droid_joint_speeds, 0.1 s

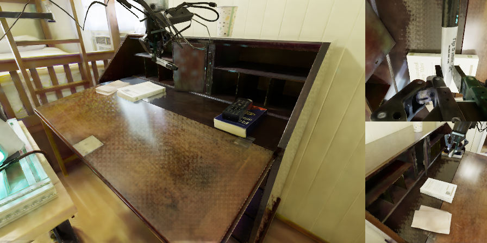R joints 23 0 -39 -129 24 133 -121, 538 -93 176, 17 26 -95, -98 2 -17, 17. Camera 67 -669 284, 65 60 -47, 68 -73 0

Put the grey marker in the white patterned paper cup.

[-0.08, -0.14, -0.06, 0.18, 0.19, -0.20, 0.48, 1.00]
